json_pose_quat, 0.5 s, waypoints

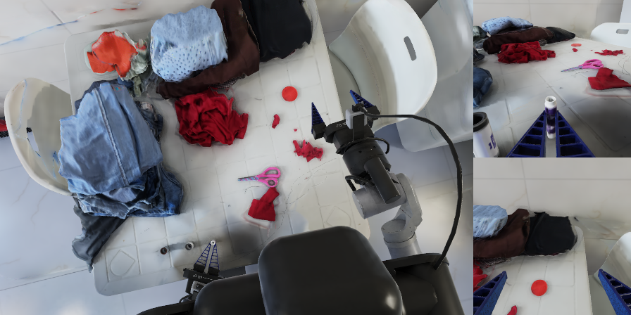R 434 -233 252, 94 12 -31, 13 -99 -1, 103. L 123 151 37, 91 -42 -3, -42 -91 -2, 12. Camera 186 63 1248, 15 -3 -99, -19 -98 0
{"right": {"position": [0.434, -0.233, 0.252], "rotation": [0.040, -0.807, -0.049, -0.587], "gripper": 0.103}, "left": {"position": [0.123, 0.151, 0.037], "rotation": [0.142, 0.699, -0.161, 0.682], "gripper": 0.012}}

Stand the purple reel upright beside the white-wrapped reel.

{"left": {"rotation": [0.145, 0.701, -0.163, 0.679], "gripper": 0.000}}
